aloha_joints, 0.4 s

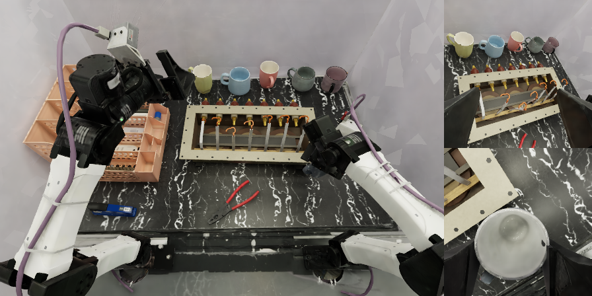R joints 23 72 63 -61 32 54, 253 -263 165, 48 -37 -80, -59 -81 2, 66. L joints -18 70 93 -31 6 -22, 333 156 451, 90 -41 -14, -33 -86 38, 91. Camera -94 31 847, 51 2 -86, 1 -100 -2
[-0.319, 1.222, 1.621, -0.546, 0.099, -0.378, 1.00, 0.406, 1.250, 1.094, -1.071, 0.555, 0.946, 0.73]

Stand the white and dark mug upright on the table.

[-0.319, 1.222, 1.621, -0.546, 0.099, -0.378, 1.00, 0.219, 0.996, 0.858, -0.977, 0.501, 0.773, 0.59]
